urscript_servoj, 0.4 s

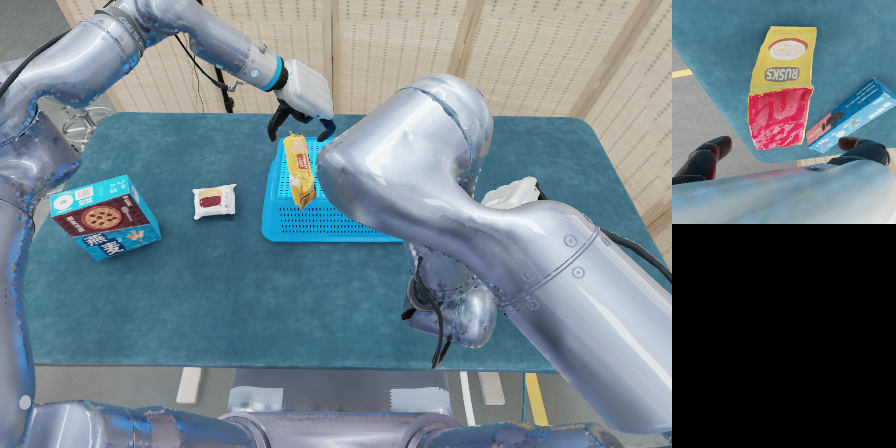R joints 135 -97 -29 -124 66 72 -27, 349 -293 186, -5 -46 -89, 98 -18 4, 93, tips -8 76 136, -14 155 141, -21 81 86, -34 82 69, -52 82 66. L joints -74 -80 -66 -42 64 -57 68, 527 92 232, -3 29 -96, 32 -90 -29, 81, tips -5 77 135, 7 146 145, 16 75 90, 28 82 72, 46 81 66. Camera -4 -2 704, 58 2 -82, 4 -100 0
servoj([2.3485, -1.6923, -0.5129, -2.1570, 1.1436, 1.2489, -0.4721]) # right
rq_move(23) # right
set_thumb([-0.008, 0.076, 0.136]) # right
set_index([-0.014, 0.155, 0.141]) # right
set_middle([-0.021, 0.081, 0.086]) # right
set_ring([-0.034, 0.082, 0.069]) # right
set_little([-0.052, 0.082, 0.066]) # right
servoj([-1.2960, -1.3932, -1.1522, -0.7317, 1.1116, -0.9920, 1.1841]) # left
rq_move(50) # left
set_thumb([-0.005, 0.077, 0.135]) # left
set_index([0.007, 0.146, 0.145]) # left
set_middle([0.016, 0.075, 0.090]) # left
set_ring([0.028, 0.082, 0.072]) # left
set_little([0.046, 0.081, 0.066]) # left

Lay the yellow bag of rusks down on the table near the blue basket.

rq_move(2) # right
set_thumb([-0.008, 0.076, 0.135]) # right
set_index([-0.014, 0.154, 0.141]) # right
servoj([-1.3328, -1.4200, -1.1559, -0.6724, 1.1119, -1.0269, 1.2738]) # left
rq_move(53) # left
